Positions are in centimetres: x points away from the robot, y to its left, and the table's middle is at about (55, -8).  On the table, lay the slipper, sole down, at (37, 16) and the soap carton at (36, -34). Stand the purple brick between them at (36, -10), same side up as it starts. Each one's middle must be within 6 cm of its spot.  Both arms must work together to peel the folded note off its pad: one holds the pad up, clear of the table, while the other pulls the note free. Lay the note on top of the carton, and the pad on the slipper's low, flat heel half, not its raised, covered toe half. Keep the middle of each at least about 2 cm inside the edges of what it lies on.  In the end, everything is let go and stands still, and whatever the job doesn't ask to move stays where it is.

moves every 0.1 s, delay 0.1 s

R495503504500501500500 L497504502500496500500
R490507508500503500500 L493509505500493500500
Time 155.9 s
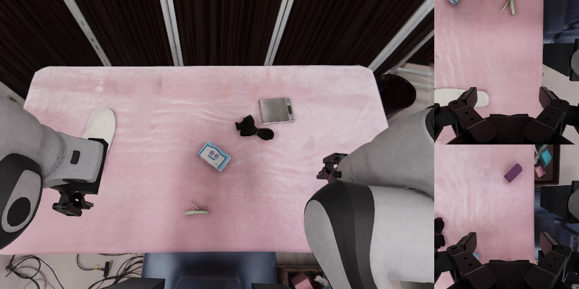C570 R559641270498600498491497400085e552555154 L433640278499600499496499400085e428554161

R476517519500507500500 L484522512500482500500
R462528529500510500500 L475535519500473500500
R447540539499513500500 L464551525499462500500
R439548544498515500500 L458562530498456500500
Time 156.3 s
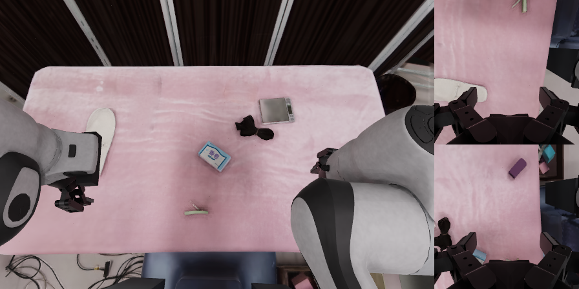C570 R552644276499600501483501402085e551553160 L428645282499600501518501402085e430553166

R434552548497516501500 L456567532498452499500
R433551551497517502500 L456569534497450499500
R433550553497517502500 L457569534498450499500
R434549553497517502500 L458567535498450499500
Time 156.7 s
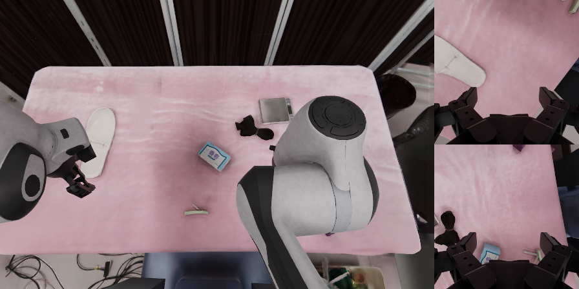C570 R535658289501600502467502406085e549548180 L414663291499600501563501423085e431548185

R434549553497517502500 L458565538498450498500
R435549554497517502500 L458564539498450498500
R437550554498517500500 L460567539499449498500
R438551555498517500500 L462570537499448498500
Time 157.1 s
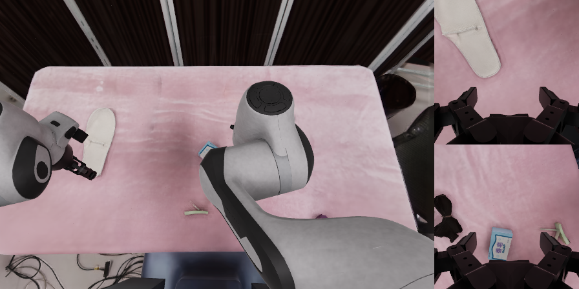C570 R516670303499600501450501413085e548549205 L402681300499600501593501464085e426548208

R446558548499514499500 L471570529499463499500
R454564541499512500500 L478569522498478499500
R469561529499507500500 L487558514499490499500
R483555519499504499500 L492546509499495499500
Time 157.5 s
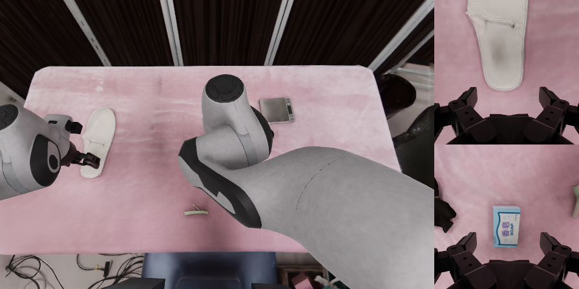C570 R501686315499600500439499421085e546556226 L395699306500600500600500493085e420554227

R494541512 L496532506500497499500
R498528509 L497522505
R499517506 L497514504
R499511505 L497511503
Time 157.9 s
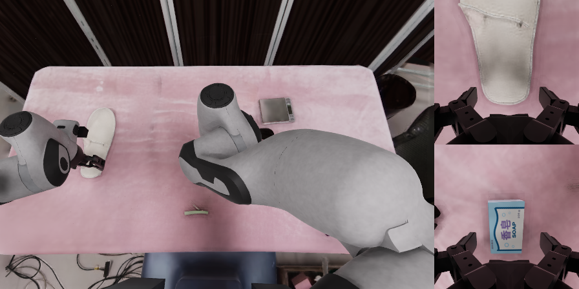C570 R500696317498600499438498422085e545561235 L394707307500600500600500494085e417558235

R499507504 L498508503
R499506504 L498507502
R499506504 L498507502
R499506504 L498507502
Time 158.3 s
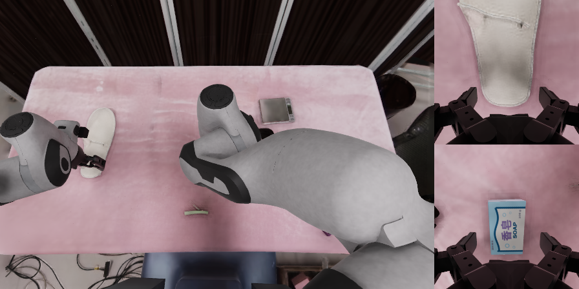C570 R500697317499600499438499422085e545562236 L394708307500600500600500494085e417559236

R499506503 L498507502
R498505502 L498507502
R499503501 L498506502
L498505502
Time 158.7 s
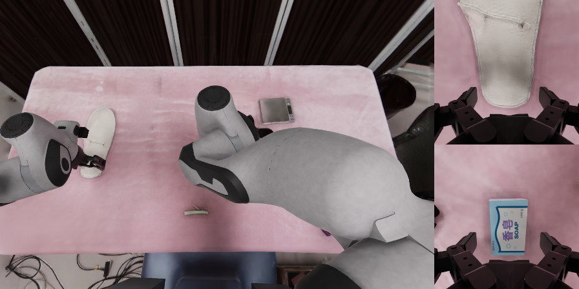C570 R500698318500600500438500422085e544563237 L394708308501600500600499495085e417559236

L498503501
R501498500
R501498500
L500498500
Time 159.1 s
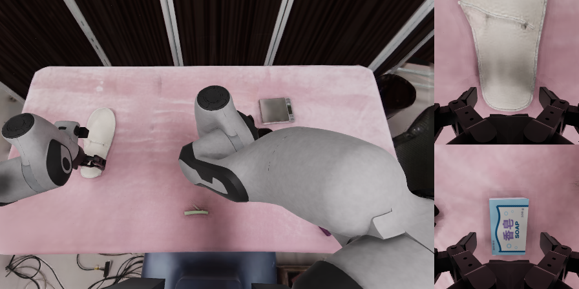C570 R499698318500600500438500422085e544563238 L394710308501600500600499496085e416560238

L500498499
L501498499
L501498499
L501498499
L501498499
L501498499
L501498499
R501505499 L500501499
R501511498 L500503499
R501523498 L500507499
R500535497 L500510499
R499537497 L500513499
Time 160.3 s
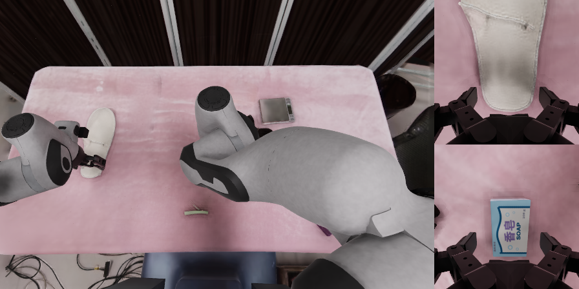C570 R500701318501600500438501422085e544564239 L394710308501600500600499496085e416560238

R497536497 L500515499
R496527498 L500515499
R496518500 L500513499
R496510502 L499510500
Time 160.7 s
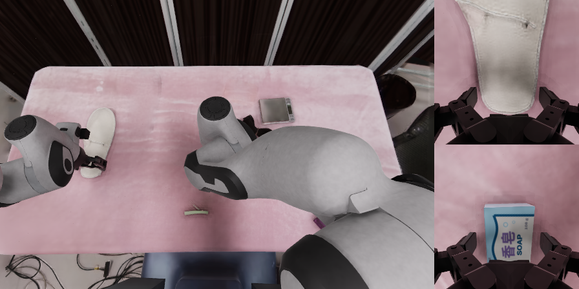C570 R500710317500600499438500422085e543568243 L394712308501600500600499496085e416561239

R497505503 L499507500
R497503503 L499506501
R497503503 L499505501
R497504502 L499505501
R497504502 L499505501
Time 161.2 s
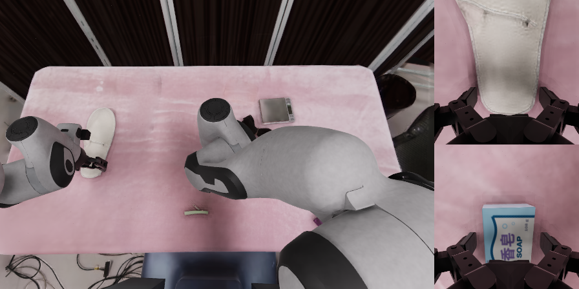C570 R500710317500600500438500422085e542568244 L394713308501600500600499496085e415562240

R497504502 L499505501
R497504502 L500503501
R498503501
R499502501
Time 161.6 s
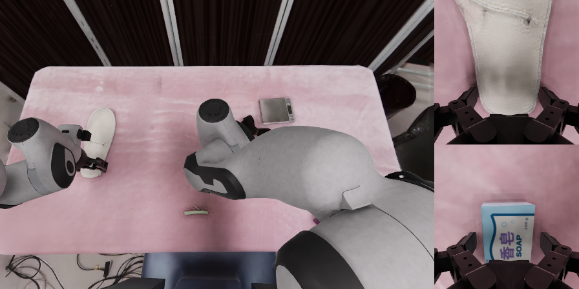C570 R500711317500600500438500422085e542569244 L393714308501600500600499496085e415562241

hold
hold
hold
hold
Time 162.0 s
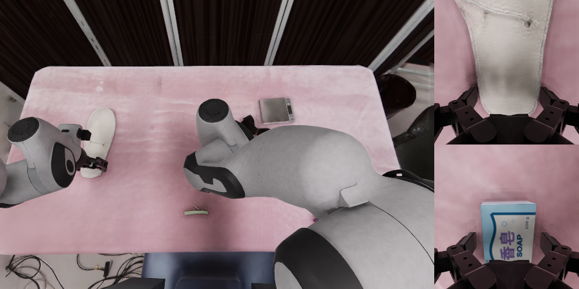C570 R500711317500600500438500422085e542569244 L393714308501600500600499496085e415562241

hold
R501499499500500500460 L501499499499500500493
R501499499500500500460 L501499499499500500493
R501499499500500500460 L501499499499500500487
R501499499500500500460 L501498499499500500493
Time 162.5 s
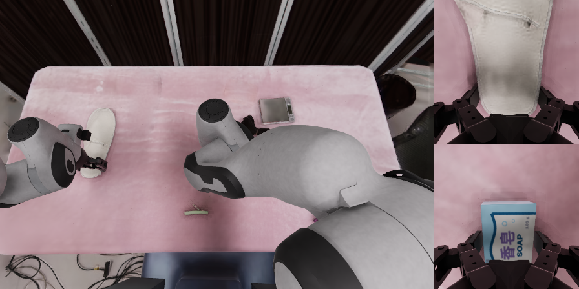C570 R499711318500600500438500422055e542569244 L393714308501600500600499495077e415562241

R501500499500500500460 L500498499499500500460
R501501499499500500460 L502500499499501500460
R501500499500500500460 L502500498499500500460
R501500499500500500460 L501500498499500500460
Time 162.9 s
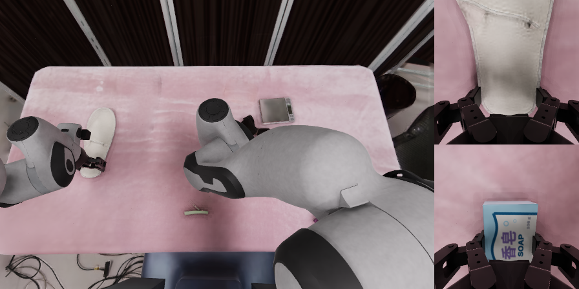C570 R499711318500600500438500422054e542569244 L393714308500600500600500496070e415562241

L502500498499500500460
L502500498
L502500498
L501500498
L501500498
R501492498 L501495498
R501484498 L501490498
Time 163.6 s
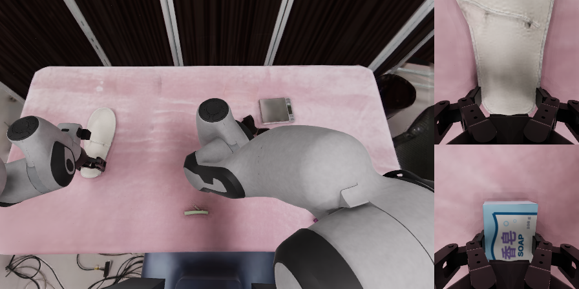C570 R500711318500600500438500422054e542568244 L393714308501600500600499495069e416562241

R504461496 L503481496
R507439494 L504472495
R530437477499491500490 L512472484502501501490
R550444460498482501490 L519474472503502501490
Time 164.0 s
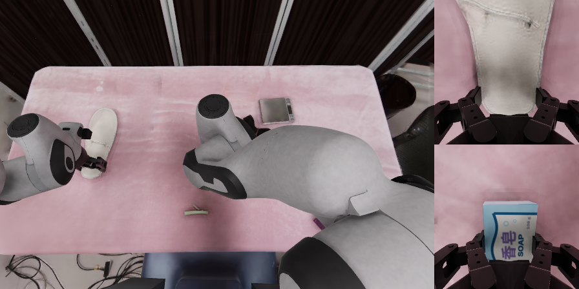C570 R501704319501600501438502421054e543566240 L395711307501600498600499494069e417561239

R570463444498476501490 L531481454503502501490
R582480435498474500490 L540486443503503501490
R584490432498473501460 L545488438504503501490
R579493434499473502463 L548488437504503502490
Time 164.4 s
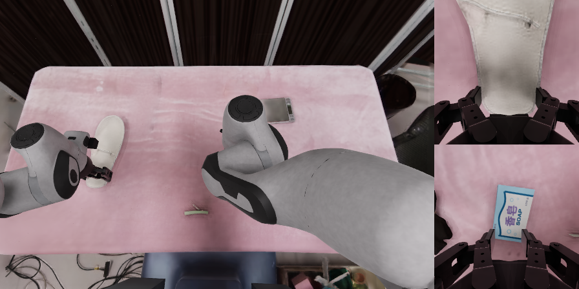C570 R520694307501600500458500409030e549555225 L404709296502600496600498491069e421556231

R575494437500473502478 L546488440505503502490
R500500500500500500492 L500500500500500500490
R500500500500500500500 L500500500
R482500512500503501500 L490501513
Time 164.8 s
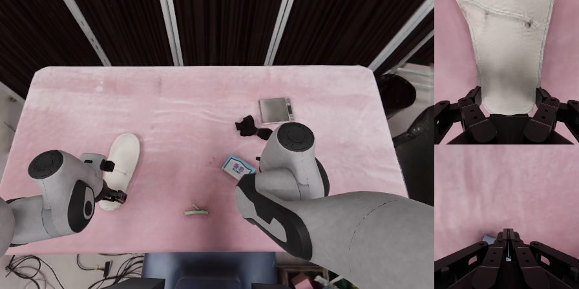C570 R539695293501600499476499403001e552550214 L415708282502600494599497488069e425552223

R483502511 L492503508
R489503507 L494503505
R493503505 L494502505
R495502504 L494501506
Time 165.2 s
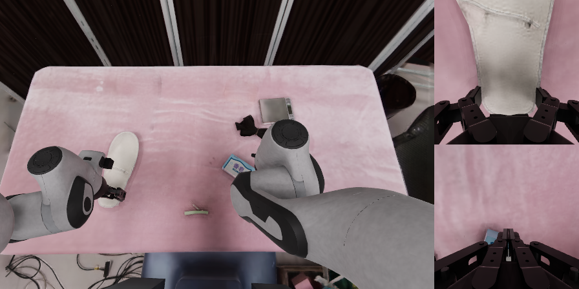C570 R536695295501600499475499403001e552551215 L415709282502600494599497488069e425552224

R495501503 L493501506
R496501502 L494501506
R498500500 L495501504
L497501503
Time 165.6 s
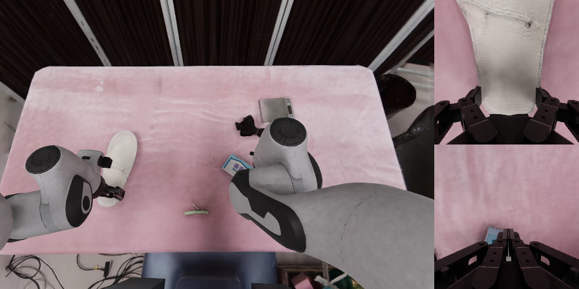C570 R535695296500600499475499403001e552551216 L413709284502600494599497489069e424552224

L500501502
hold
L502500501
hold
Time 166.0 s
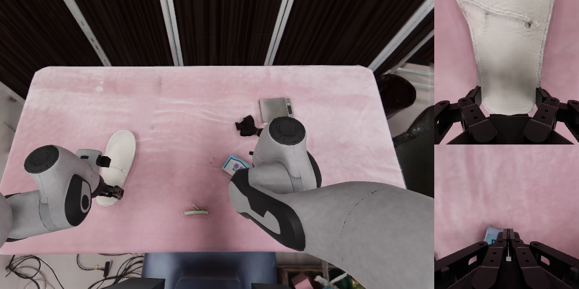C570 R535695296500600498475498403001e552551217 L413709284502600495599498490069e424552225

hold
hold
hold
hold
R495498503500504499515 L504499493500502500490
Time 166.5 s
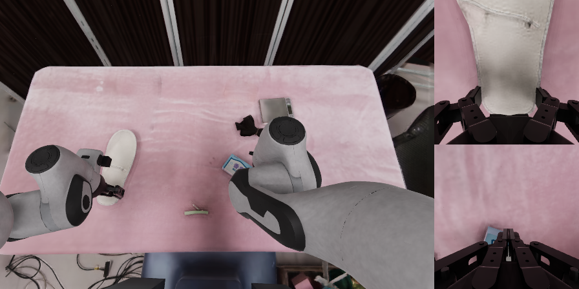C570 R535695296500600498475498403001e552551217 L413709284502600495599498489069e424552225

R490498507501508499515 L509498487
R476497516501517499540 L521494472503503501490
R465497524502524500540 L531490458505504502490
R463500525501525501540 L532493455505504502490
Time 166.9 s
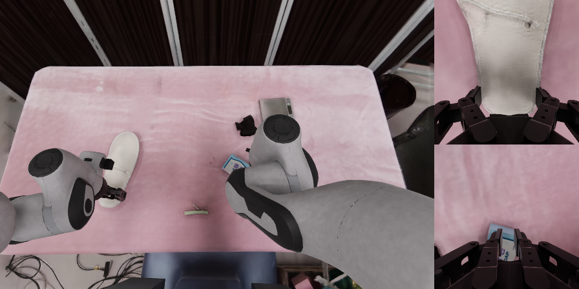C570 R530693299502600500461500408030e551552218 L417710280502600496599498486069e425552224

R465505524501524501540 L530496457505503502490
R477512518500516501540 L520501471504501502490
R487517513499509501533 L512505483
R495517509499504501521 L507505492
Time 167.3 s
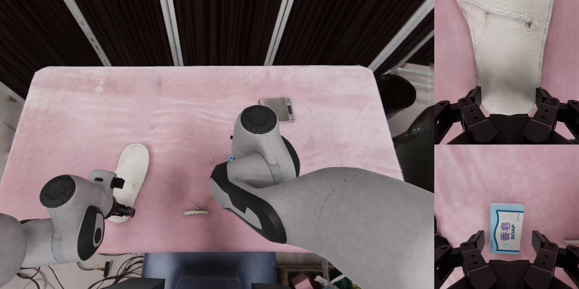C570 R521693304501600501444501417076e550553221 L423711270500600500598500482069e427551221

R500516507499502501509 L504506497
R501511506 L502505498
R500508506 L502505498
R500505506 L503503498
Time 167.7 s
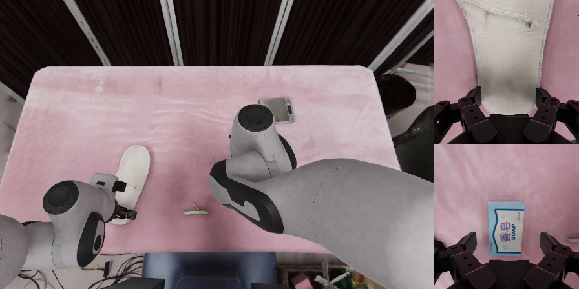C570 R521696304501600499443499418085e550555225 L424712270500600501598500483069e427551222

R499505505 L503502499
R500505505 L503501499
R500505505 L503501499
R499505505 L502501499
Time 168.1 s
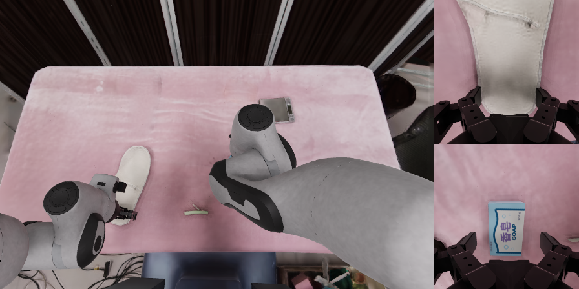C570 R521696305501600499443500418085e550555225 L424713270500600501599500483069e427551222

R499504504
R499503502
hold
hold
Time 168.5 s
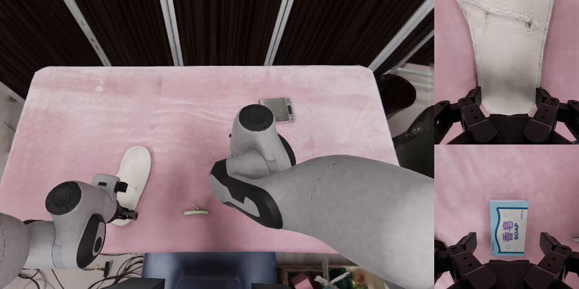C570 R521698306500600500443500418085e550556227 L424713270500600500599500483069e427551222

hold
R500498500
R500498499
R501498499
R501498499
R501498499
R501498499
R501498499
R501505499
R501511499
R501523499
R500535498500501500500
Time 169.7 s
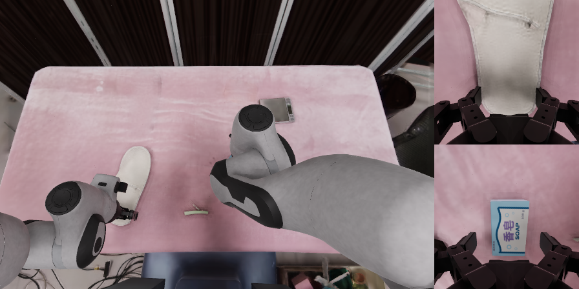C570 R521699306501600500443501418085e550557228 L424713270500600500599500483069e427551223

R499538497
R498537497
R498528498
R498518500
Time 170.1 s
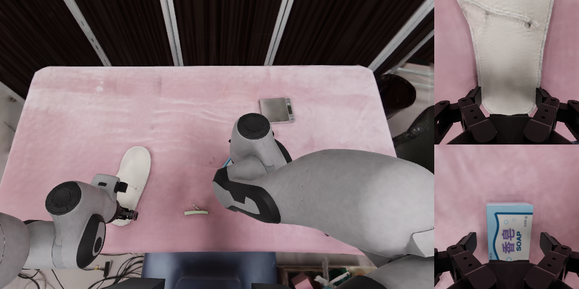C570 R521708305501600500442500418085e549559233 L424713270500600500599500483069e427551223

R498510502
R498505503
R498503503
R498504503
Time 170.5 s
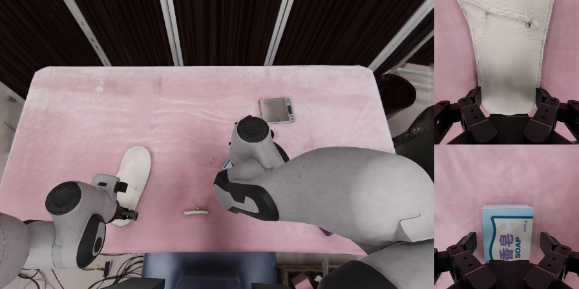C570 R521709305501600500442500418085e549561235 L424713270500600500599500483069e427551223

R498504503
R499504502
R499504502
R499503501
R500502501
hold
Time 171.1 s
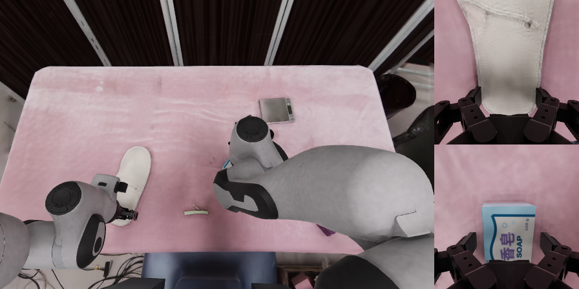C570 R521710305500600500442500418085e549561236 L424713270500600500599500483069e427551223

hold
hold
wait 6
R500499499500501500460
R500499499500501500460
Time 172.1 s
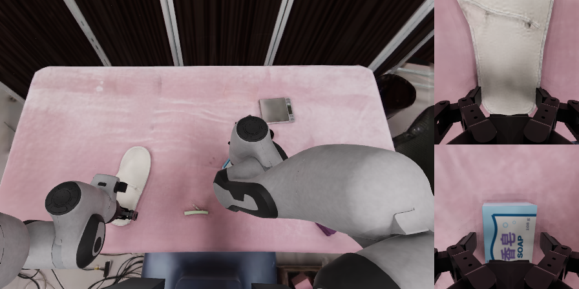C570 R521711306500600500442500418083e549562236 L424713270500600500599500484069e427551223

R500499499500501500460
R500499499500500500460
R500499499500500500460
R500500498500500500460
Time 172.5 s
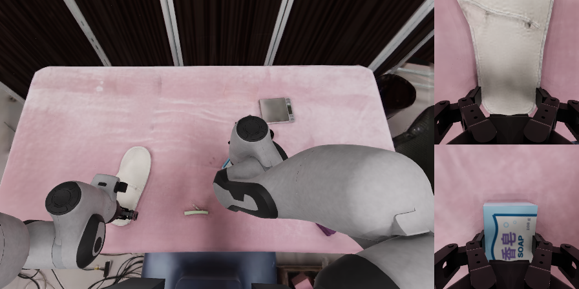C570 R521710306500600500442500419054e549562236 L424713270500600500599500483069e427551223

R500493498500500500460
R500486498500500500460
R502466497
R503446496
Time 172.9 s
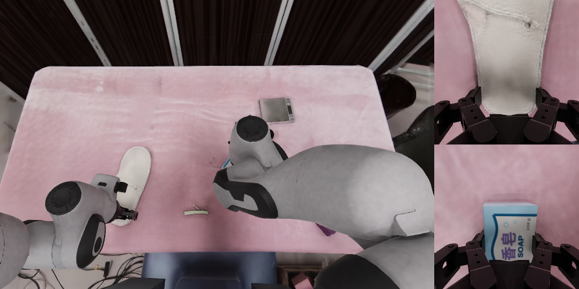C570 R521710306500600500442501419054e549561235 L424713270500600500599500483069e427551223

R521440481499490500490
R539442466499479500490
R559460449499470500490
R571477438499466500490
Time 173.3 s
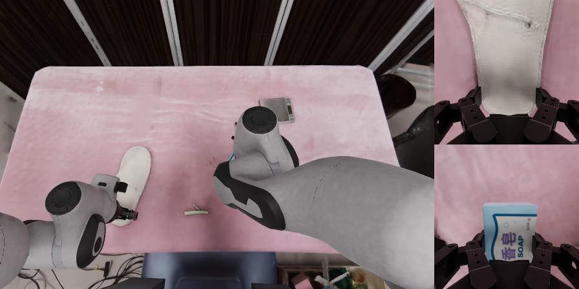C570 R528695303501600501456502410054e550554222 L424713269500600500599500483069e427551223

R574494434498463500490
R571504437499461501490
R552519453500472501490
R534532468501484502490
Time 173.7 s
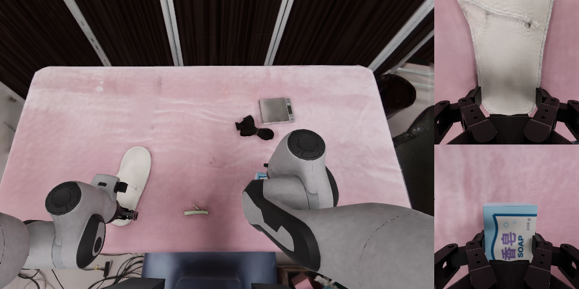C570 R549696286502600499491499400054e553550211 L424713269500600500599500483069e427551223

R515535482501493502490
R505535492501495501490
R502529499500496501490
R501524502
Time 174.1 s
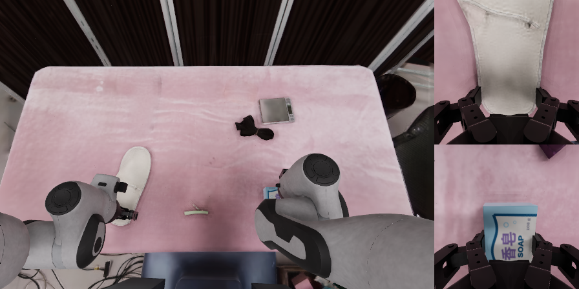C570 R553705281501600501498501400054e555550214 L424713269500600500599500483069e427551223

R502517503
R502512505
R502507506
R501504506
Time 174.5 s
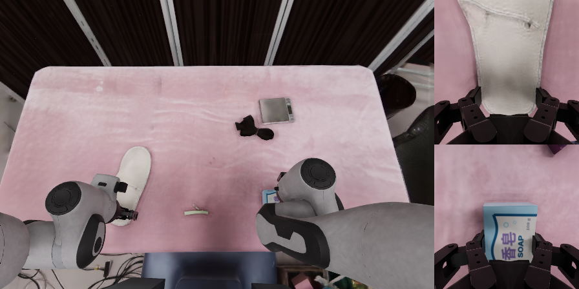C570 R553709280501600500498500400054e556552219 L424713269500600500599500483069e427551223

R501503505
R501502505
R501502504
R501502502
